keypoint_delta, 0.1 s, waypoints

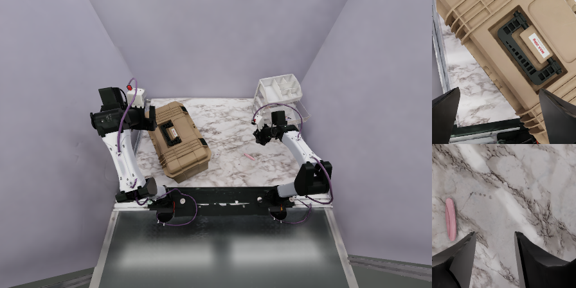R 261 818 507, -45 78 44, 57 -12 81, 42. L -305 582 437, 11 71 70, 99 0 -15, 86. Camera 953, 1 87 49, 100 -1 0

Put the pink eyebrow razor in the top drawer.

R485515489487488508494485514 L500501500505500498496499500
